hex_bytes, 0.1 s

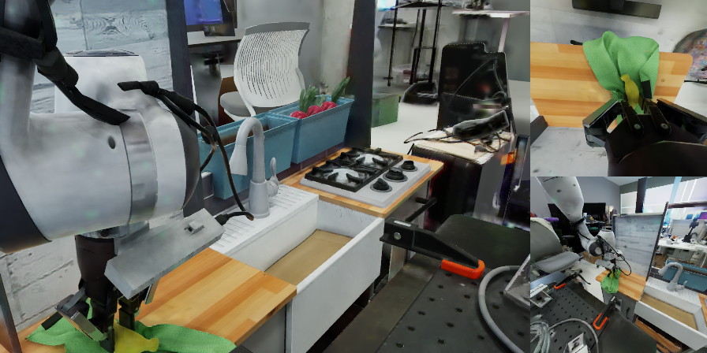R -182 393 444, -9 99 6, -54 0 -84, 24. Camera 434, 0 38 93, 100 0 0

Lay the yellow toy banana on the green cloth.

800800800800800800FF5
